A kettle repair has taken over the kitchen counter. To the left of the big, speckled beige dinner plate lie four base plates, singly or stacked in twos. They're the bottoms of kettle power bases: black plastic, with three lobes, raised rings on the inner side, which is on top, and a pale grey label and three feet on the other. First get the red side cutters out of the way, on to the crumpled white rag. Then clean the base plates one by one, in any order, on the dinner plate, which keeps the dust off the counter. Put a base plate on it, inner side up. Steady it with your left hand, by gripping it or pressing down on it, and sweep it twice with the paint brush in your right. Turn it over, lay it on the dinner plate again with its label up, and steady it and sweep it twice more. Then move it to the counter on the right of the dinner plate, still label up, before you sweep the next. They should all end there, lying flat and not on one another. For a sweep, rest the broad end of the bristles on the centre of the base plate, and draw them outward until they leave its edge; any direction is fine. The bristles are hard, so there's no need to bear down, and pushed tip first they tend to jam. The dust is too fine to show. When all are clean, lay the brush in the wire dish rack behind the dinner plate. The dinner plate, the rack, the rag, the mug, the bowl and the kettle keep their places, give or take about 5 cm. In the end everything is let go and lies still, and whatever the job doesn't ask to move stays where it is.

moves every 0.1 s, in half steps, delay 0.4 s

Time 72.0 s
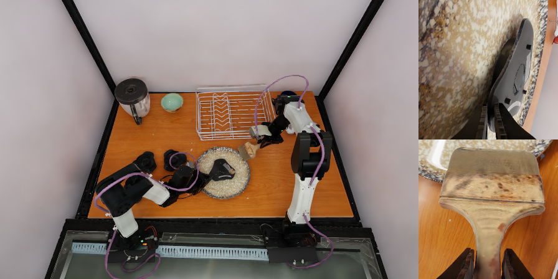C557 R552721383457589487474502597018 L499740352572551547542414529005

L504494501
L503494503
L509492505
L511492508
L516492512
L520492517
L519492515
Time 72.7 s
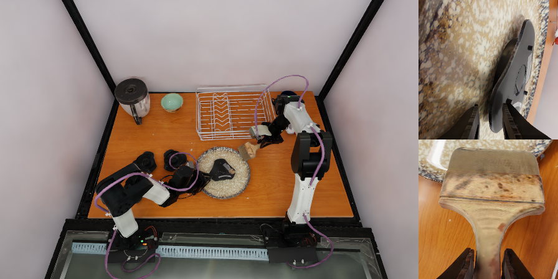C557 R552721383457589487474502597018 L498740352572552547542414530016

L516492512
L512488511501500499495
L512486511501500499495
L512484511503500497495
L514482511
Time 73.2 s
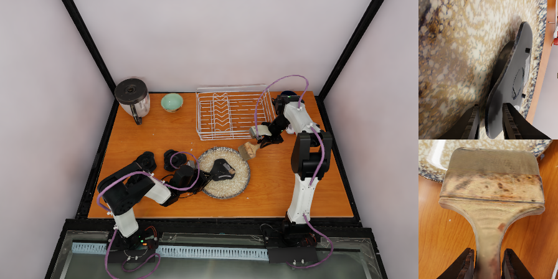C557 R552721383457589487474502597018 L499740353572551547542414529016

L514482511503500497495
L514480511503500494495
L513480512503500494495
L510484510501502496495
L509490505501502499495
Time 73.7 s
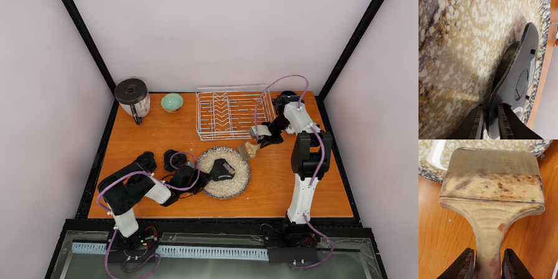C557 R552721383457589487474502597018 L499741353571552547543415530009

L506494500500502500495
L503500497500502500495
L500500497499502501508
hold
hold
